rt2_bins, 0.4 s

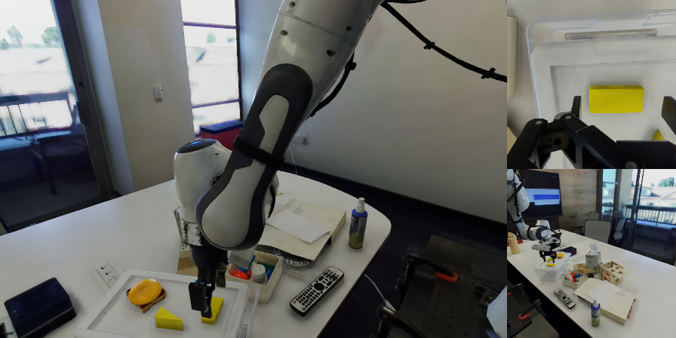R 509 244 154, -1 -1 -100, -43 91 0, 78. Camera 149 530 629, 60 -71 -37, -77 -63 -3

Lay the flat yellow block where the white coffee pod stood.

0 128 128 121 128 128 128 28
